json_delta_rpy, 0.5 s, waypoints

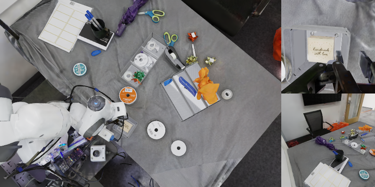R 278 -178 104, 1 -16 -99, -18 97 -16, 31. Camera 264 -367 1351, 17 16 -97, 70 -72 0

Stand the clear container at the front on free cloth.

{"arm": {"position": {"x": 10.8, "y": -2.2, "z": -5.9}, "rotation": {"roll": 0.0, "pitch": -0.9, "yaw": 0.1}, "grip": 0.00}}
